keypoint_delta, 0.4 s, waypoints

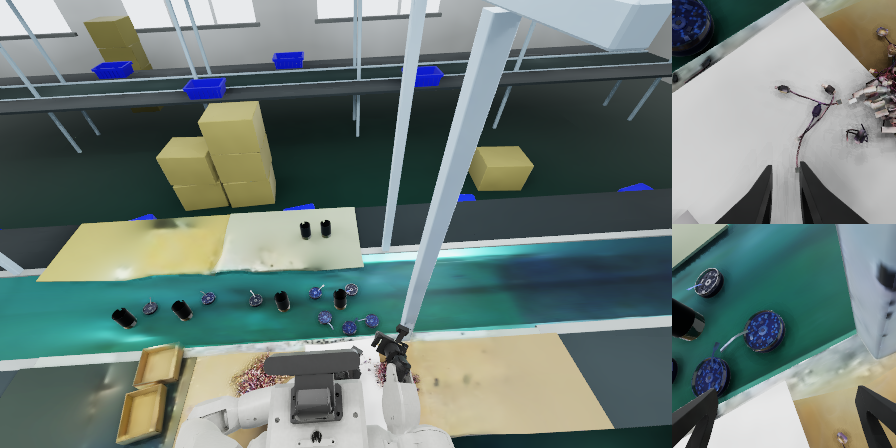R 169 1188 498, -4 62 78, 87 41 -28, 89. L 28 1250 408, 33 78 53, 84 1 -54, 18. Camera 1291, -3 71 70, 100 4 0

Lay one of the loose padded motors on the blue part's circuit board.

L501507502504499498497499503
